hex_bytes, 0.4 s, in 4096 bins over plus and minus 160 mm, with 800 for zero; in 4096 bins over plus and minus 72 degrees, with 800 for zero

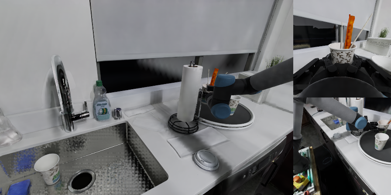R 401 327 832, 20 7 98, 98 0 -20, 74. Camera 459, 1 41 91, 100 -4 0

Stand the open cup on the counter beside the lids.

7FD808802800800800212
